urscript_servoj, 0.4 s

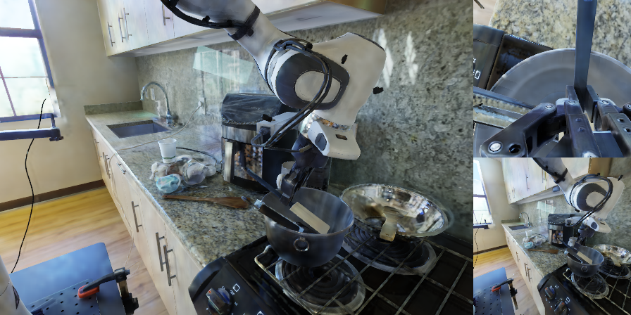R joints -14 18 -4 -110 20 116 43, 557 -107 161, -9 34 -94, 96 29 1, 14. Camera 169 -435 443, 56 75 -34, 80 -60 -1
servoj([-0.2486, 0.3132, -0.0667, -1.9259, 0.3419, 2.0316, 0.7588])
rq_move(214)

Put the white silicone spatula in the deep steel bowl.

servoj([-0.2896, 0.4179, -0.0675, -1.8292, 0.3989, 1.9640, 0.7129])
rq_move(255)
